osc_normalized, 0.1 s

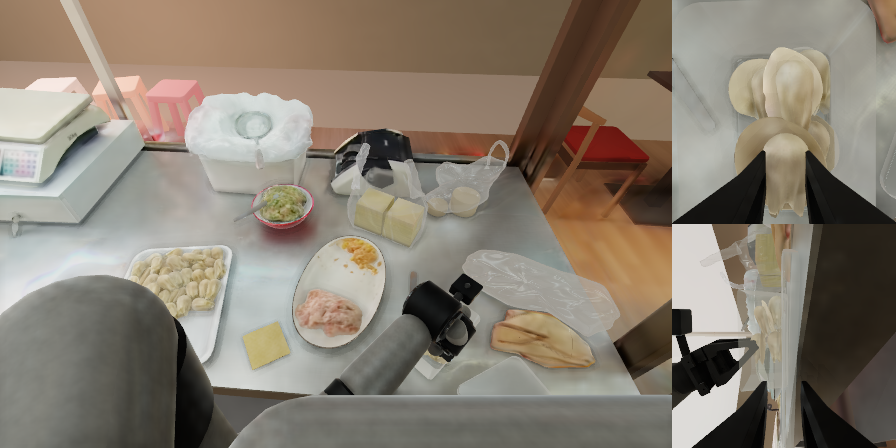R 228 -284 7, 91 41 0, 0 0 -100, 21. L 374 -139 61, 30 -30 -90, -73 -69 -1, 23. Base. Camera 65 61 681, 71 0 -71, 0 -100 0

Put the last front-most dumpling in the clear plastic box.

[0.005, 0.005, 0.001, -0.001, -0.001, -0.006, 0.66, 0.000, 0.016, -0.033, 0.012, 0.000, 0.003, 0.52, 0.000, 0.000, 0.000]
